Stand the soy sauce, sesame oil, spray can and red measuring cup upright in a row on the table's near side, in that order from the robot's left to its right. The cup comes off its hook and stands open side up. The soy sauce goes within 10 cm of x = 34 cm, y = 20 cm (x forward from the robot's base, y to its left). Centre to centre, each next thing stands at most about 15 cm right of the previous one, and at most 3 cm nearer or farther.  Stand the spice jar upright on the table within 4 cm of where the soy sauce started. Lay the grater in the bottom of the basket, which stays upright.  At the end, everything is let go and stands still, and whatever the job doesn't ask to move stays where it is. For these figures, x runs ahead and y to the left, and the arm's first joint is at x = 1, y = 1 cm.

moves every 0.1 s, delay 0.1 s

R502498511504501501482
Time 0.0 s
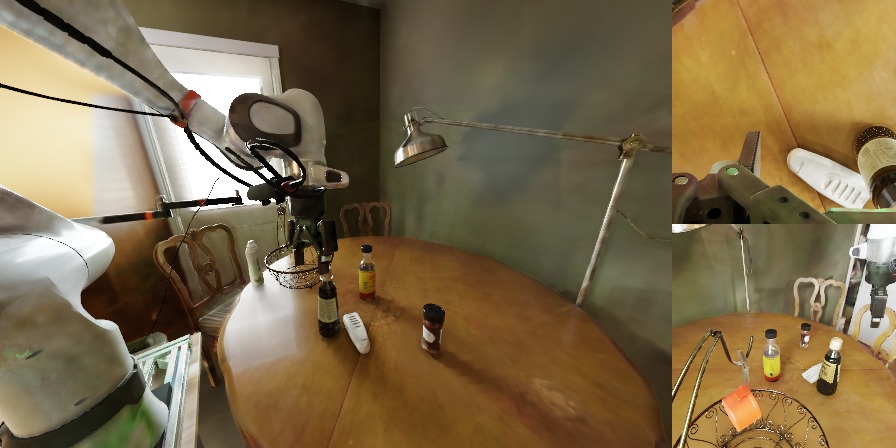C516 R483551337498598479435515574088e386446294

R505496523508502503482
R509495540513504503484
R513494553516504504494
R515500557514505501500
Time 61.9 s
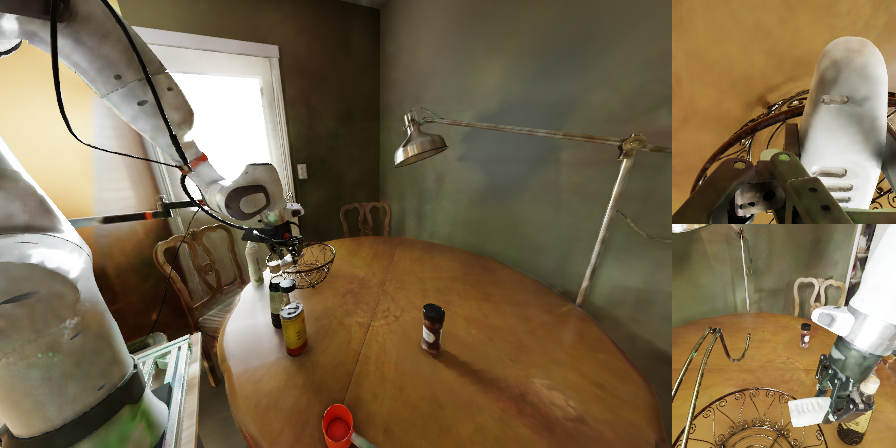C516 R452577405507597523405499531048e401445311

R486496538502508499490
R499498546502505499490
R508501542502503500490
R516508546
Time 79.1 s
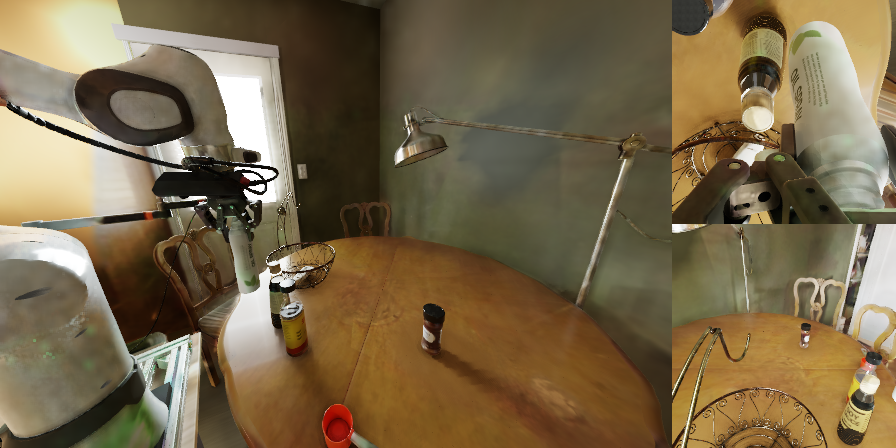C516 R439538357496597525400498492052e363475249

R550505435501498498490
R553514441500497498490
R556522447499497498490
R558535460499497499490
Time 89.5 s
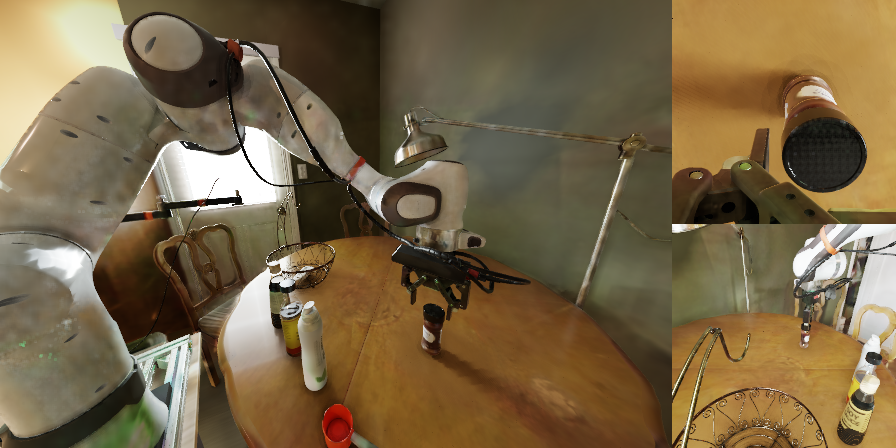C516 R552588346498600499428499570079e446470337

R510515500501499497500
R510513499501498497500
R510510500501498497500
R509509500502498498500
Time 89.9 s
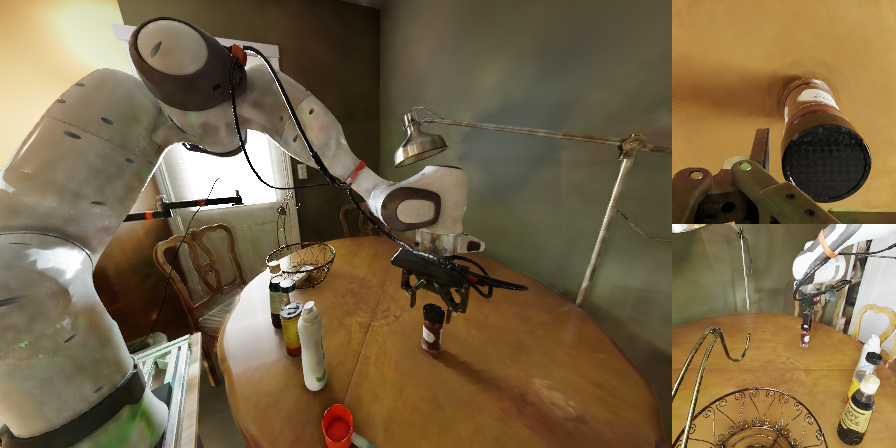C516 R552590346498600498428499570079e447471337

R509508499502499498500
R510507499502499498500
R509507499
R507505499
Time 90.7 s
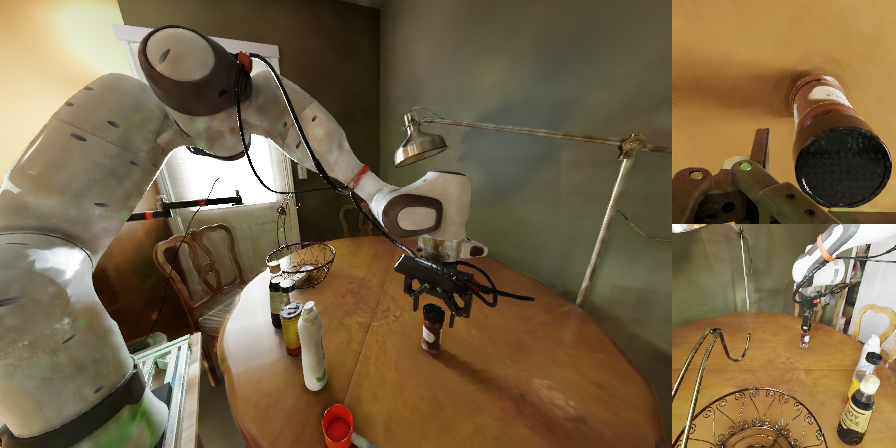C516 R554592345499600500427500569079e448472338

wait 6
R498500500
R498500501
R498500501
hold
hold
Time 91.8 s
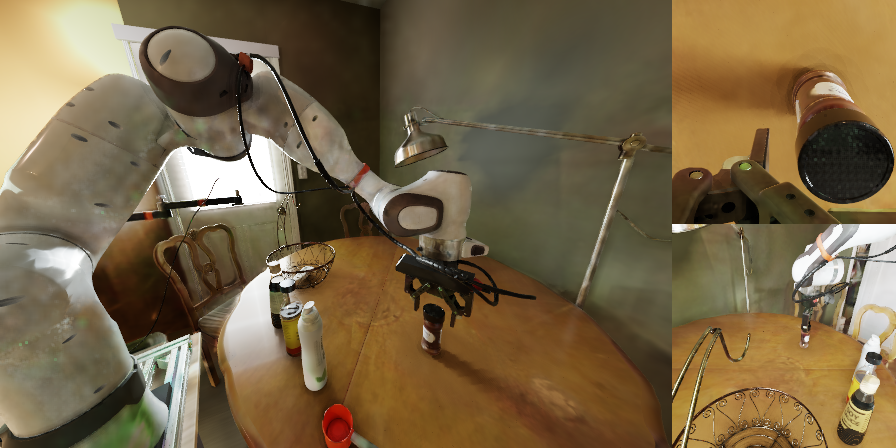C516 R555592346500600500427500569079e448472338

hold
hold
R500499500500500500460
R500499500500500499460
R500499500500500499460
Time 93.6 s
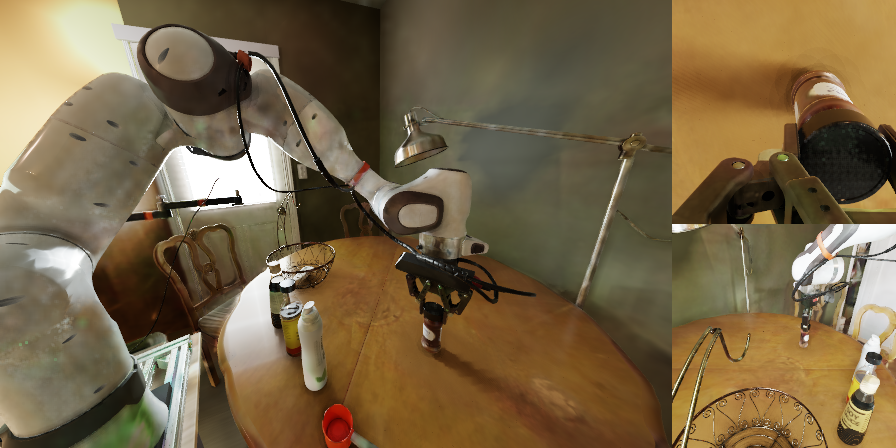C516 R555590346500600501427499568049e447471338

R442463513499505500490
R425469516500506500490
R415477516500506500490
R411483515501506500490
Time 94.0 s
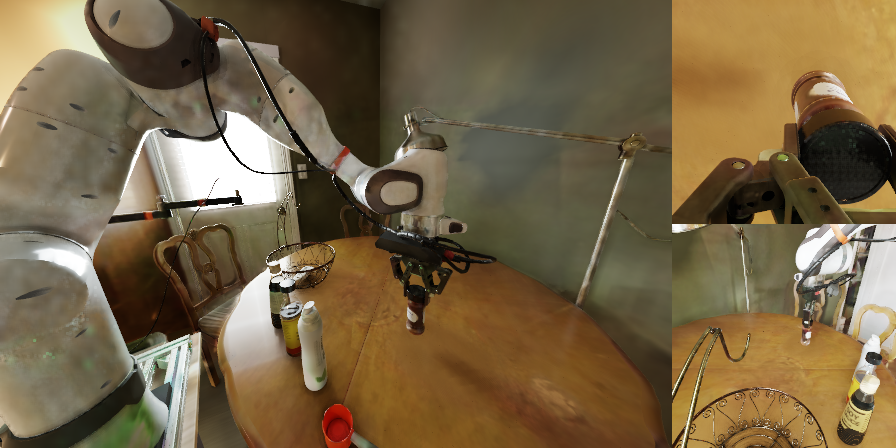C516 R543580352499600499430500571049e437462334

R410489514502507499490
R411492514502507499490
R412498515503507499490
R413503517504506499490
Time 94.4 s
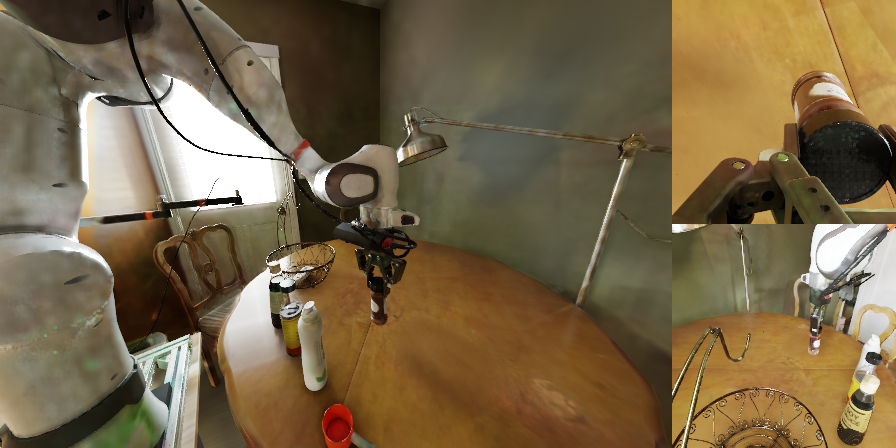C516 R520577357499600496435502576049e424452324

R418510517504506499490
R422515518504506499490
R437520515504505499490
R451523511503503498490
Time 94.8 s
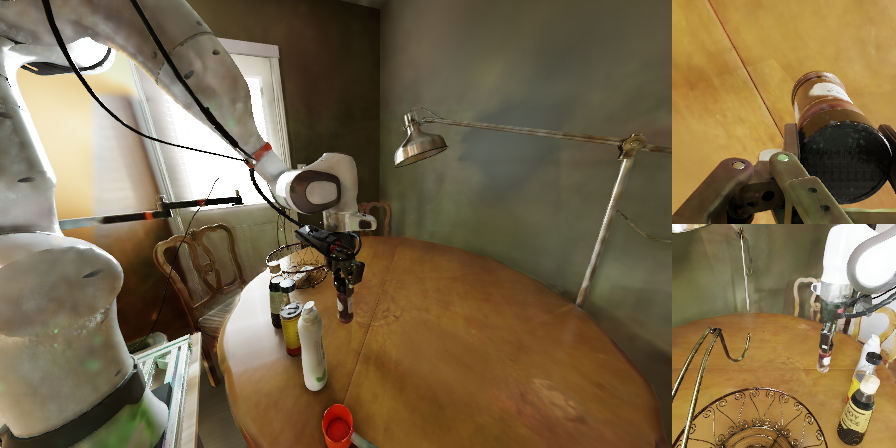C516 R498580363498600497439501580049e417447312

R470523505503502498490
R484522502
R493519500
R497517501
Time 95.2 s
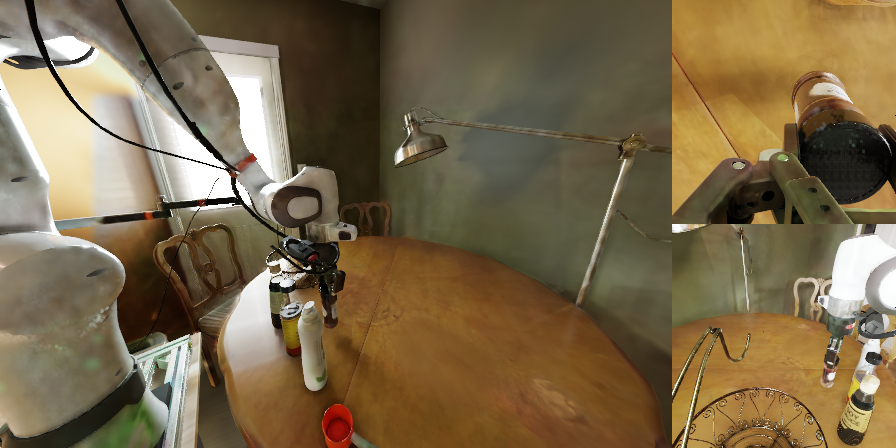C516 R488587365499600499441500581049e415447311

R498515502
R498513502
R498511502
R498510502
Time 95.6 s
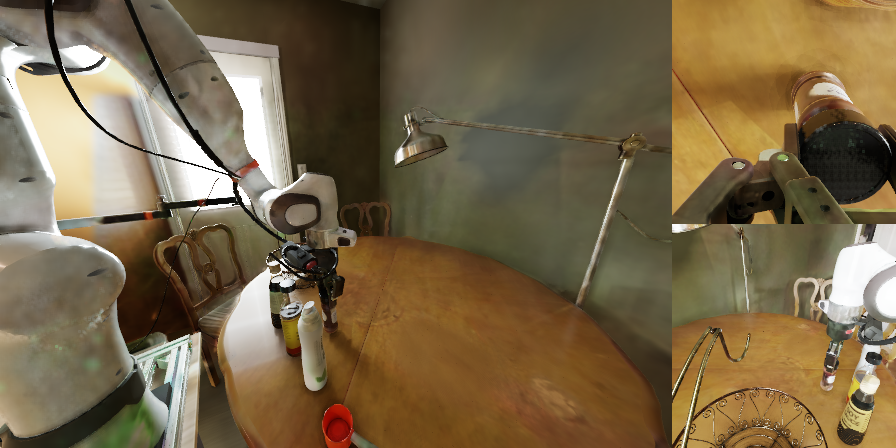C516 R488590365499600499442500582049e416447314

R498508502
R498506502
R498504501
R498503502
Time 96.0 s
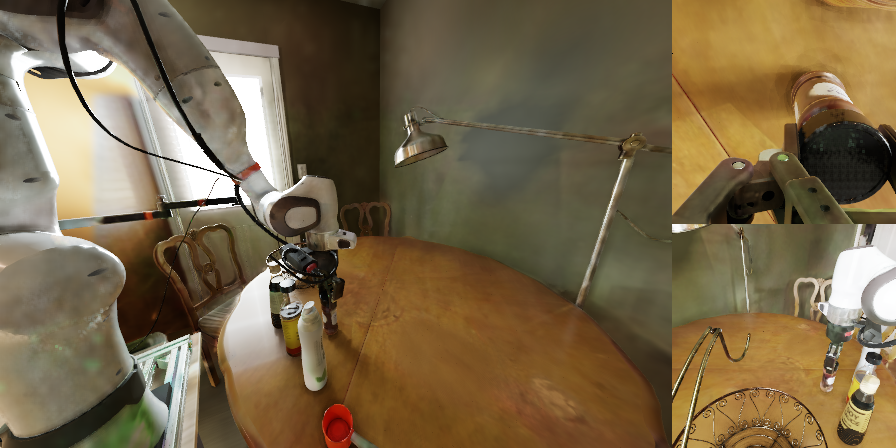C516 R488591365499600499442500582049e416447315

R498503502
R498503501
R498503500
R499502499
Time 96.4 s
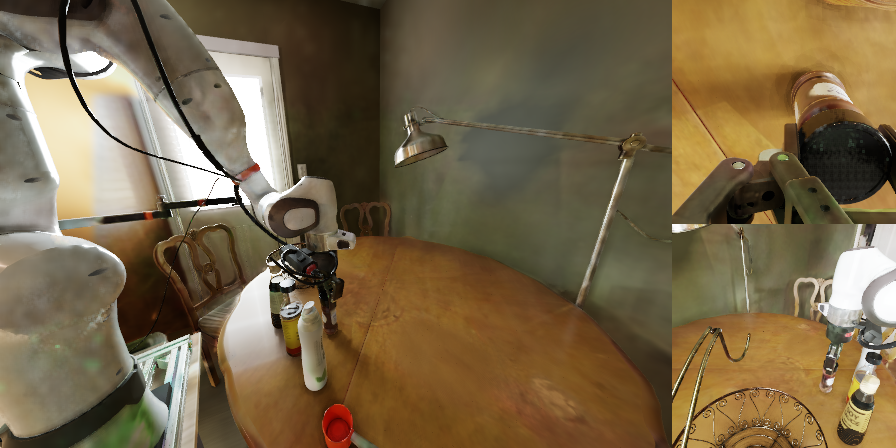C516 R488592365500600500441500581049e416447316

hold
hold
R501500499500500500525
R501500499500500500525
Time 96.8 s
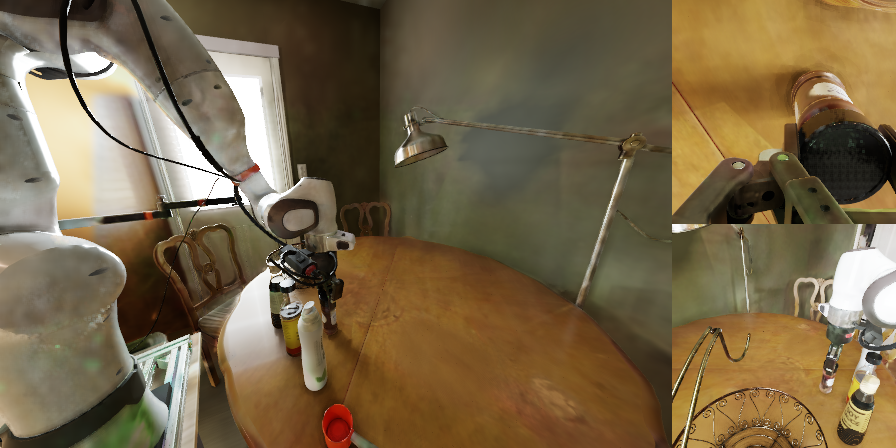C516 R488592365500600500441500581049e416448316

R500500499500500500525
R500500499499500500518
R500500499499500500509
hold
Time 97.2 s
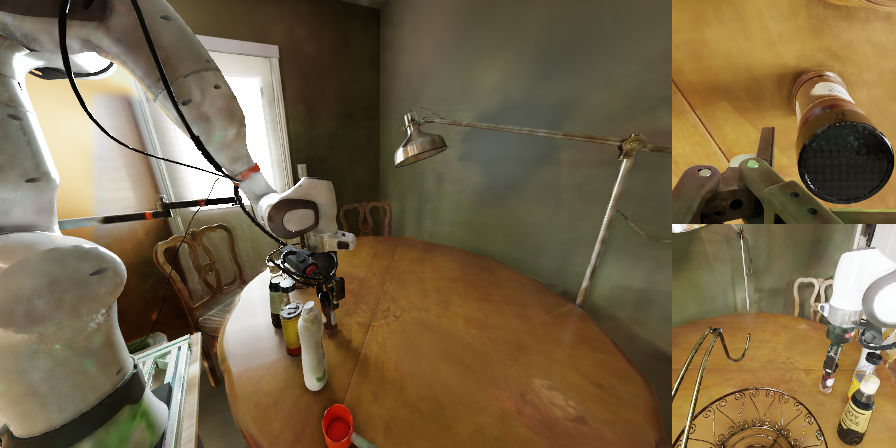C516 R488592365500600500441500581074e416448316

hold
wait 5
R500491499
R500482500
R499464501
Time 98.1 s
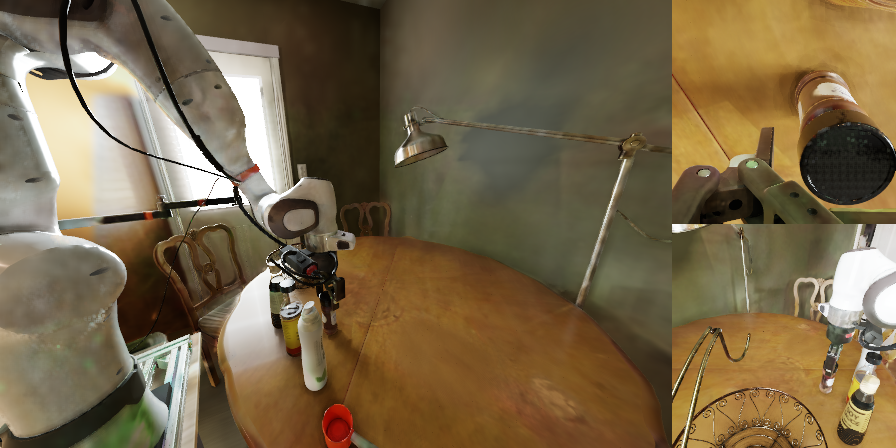C516 R488592365501600499440501580074e416447315

R499449502
R499442502503502501500
R499441501503502501500
R498450499503502501500
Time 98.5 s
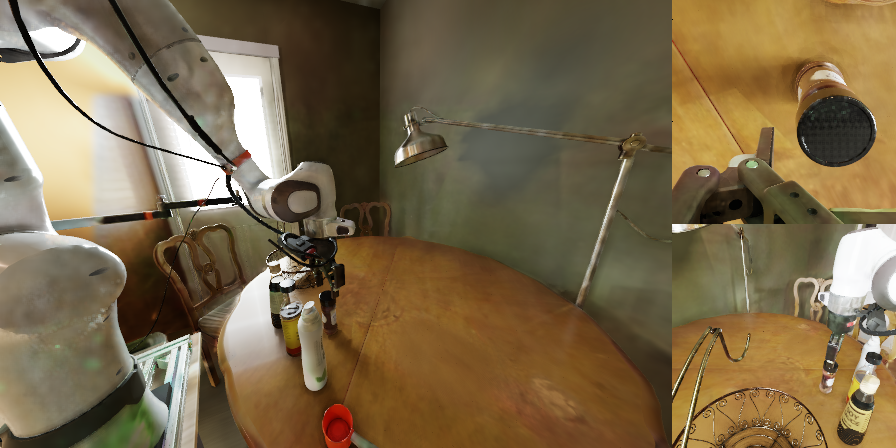C516 R488581365501600498440502580074e414446306

R497459499
R497473500
R497484500
R498491500
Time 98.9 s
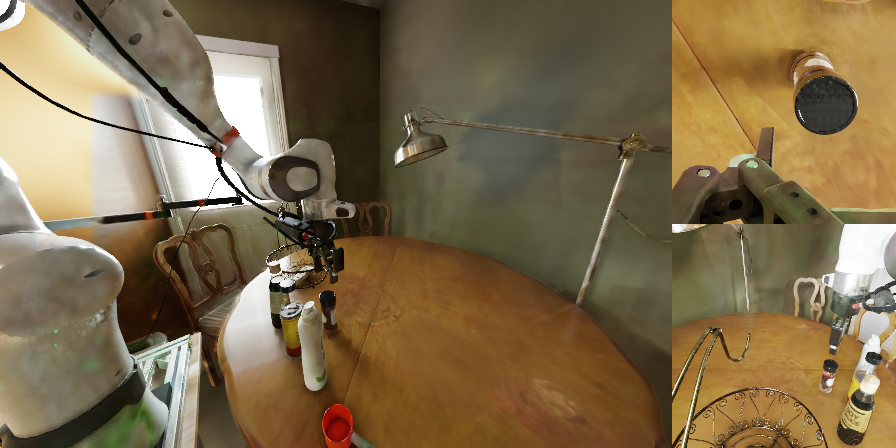C516 R488571365500600501441499581074e411445297

R499494500
R499494499
R499494499
R500494500
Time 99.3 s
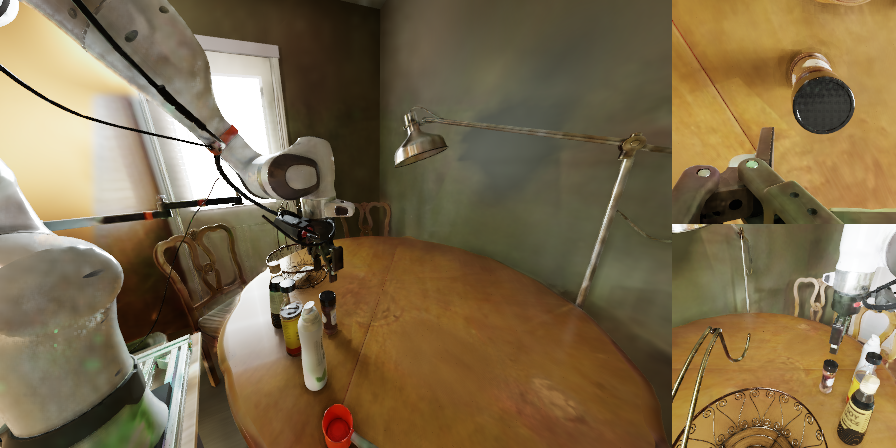C516 R488571365500600501441499581074e410445296

R500495500
R501496500
hold
hold
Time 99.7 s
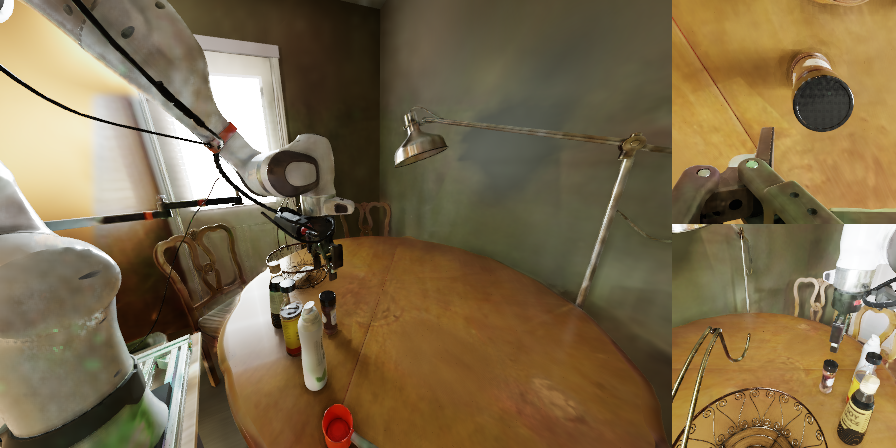C516 R488569365500600500442500581074e410445296

hold
hold
hold
hold
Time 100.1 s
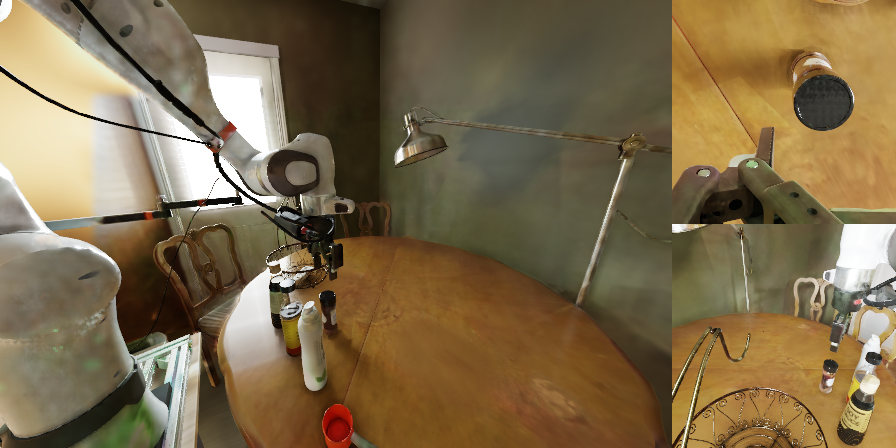C516 R488569365500600500442500581074e409445295

hold
hold
hold
hold
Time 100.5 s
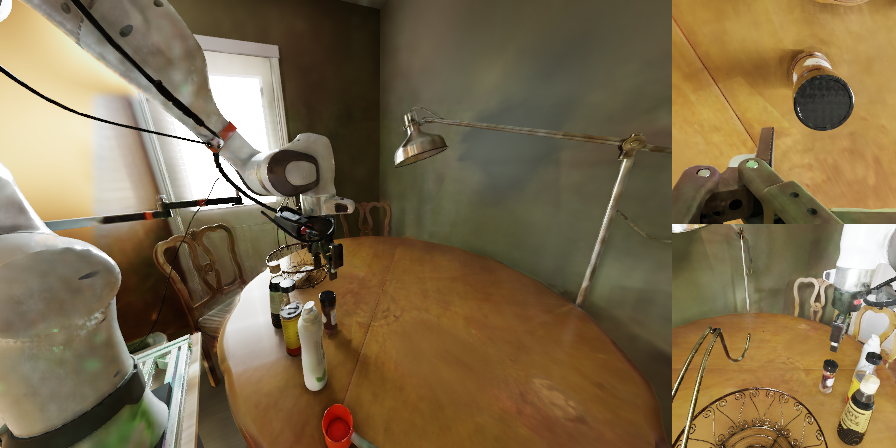C516 R488569365500600500442500581074e409445295

hold
hold
hold
hold
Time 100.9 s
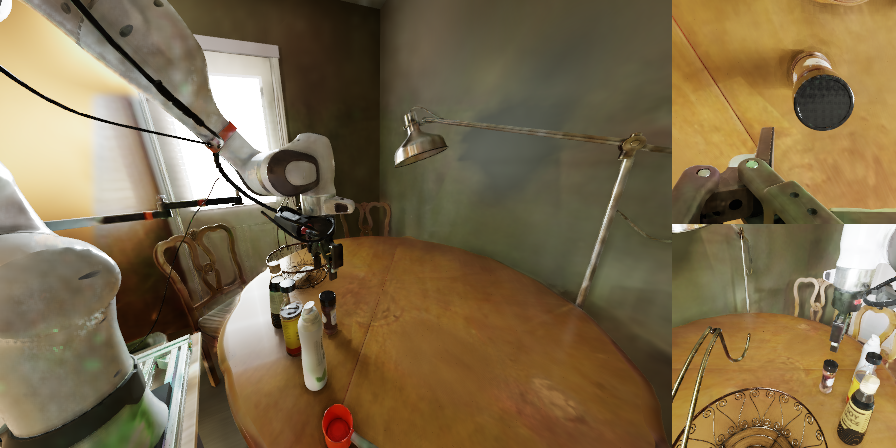C516 R488569365500600500442500581074e409445295

done
